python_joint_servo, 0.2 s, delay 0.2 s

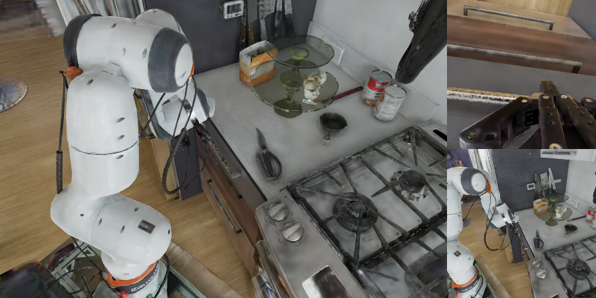R joints 15 18 5 -137 -44 166 76, 493 203 -79, 25 -6 -97, 26 97 1, 0. Camera -89 -359 779, 52 41 -75, 62 -78 0
arm.servo_j([0.261, 0.317, 0.093, -2.399, -0.773, 2.895, 1.333])
arm.gripper.move(0.000)

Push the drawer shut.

arm.servo_j([0.219, 0.386, 0.100, -2.322, -0.733, 2.885, 1.239])
